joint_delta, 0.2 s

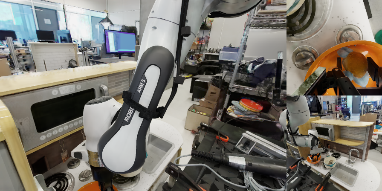R joints 8 62 14 -104 -19 160 -37, 510 246 115, -11 7 -99, -94 33 12, 46. Camera 241 404 604, 60 -71 -37, -76 -65 4

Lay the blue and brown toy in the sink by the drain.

R492502505498500509484459
